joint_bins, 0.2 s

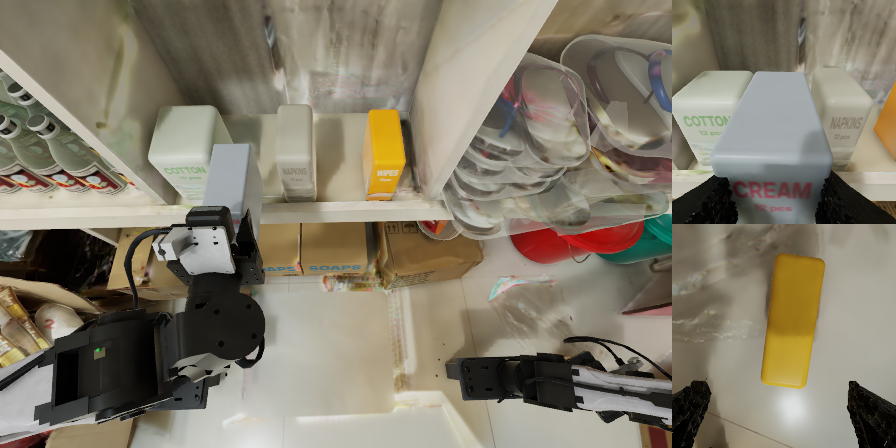R joints -101 123 28 20 -11 -34, -22 -633 184, 13 -27 -95, -91 -42 0, 93. L joints -74 69 64 -30 -72 -33, 232 144 658, 98 1 -17, 1 -100 -1, 45. Camera 51 6 1038, 40 -2 -92, -3 -100 1

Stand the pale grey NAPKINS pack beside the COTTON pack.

133 144 133 147 135 153 255 143 127 118 177 149 166 0
